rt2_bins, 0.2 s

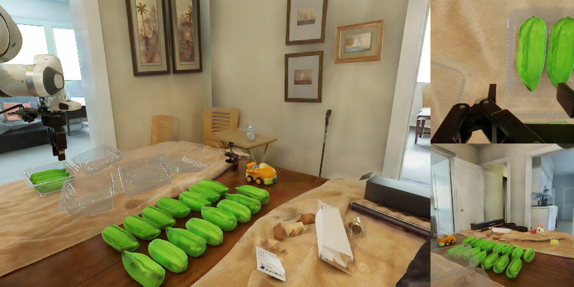R 392 624 139, -5 0 -100, -2 100 1, 72. Camera 201 -448 435, 64 72 -27, 75 -66 -2

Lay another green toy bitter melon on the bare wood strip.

0 128 133 129 127 129 123 47
